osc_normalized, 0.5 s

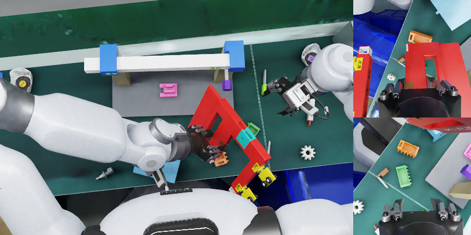R 315 -286 171, -3 25 -97, 82 55 12, 59. L 226 -127 192, 6 -58 -81, 86 44 -25, 44. Camera 120 -3 1273, 17 -2 -99, -11 -99 0

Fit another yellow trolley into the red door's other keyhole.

[0.004, 0.004, -0.001, 0.000, 0.000, 0.000, -0.33, -0.018, -0.166, -0.008, -0.135, -0.289, -0.442, 1.00]
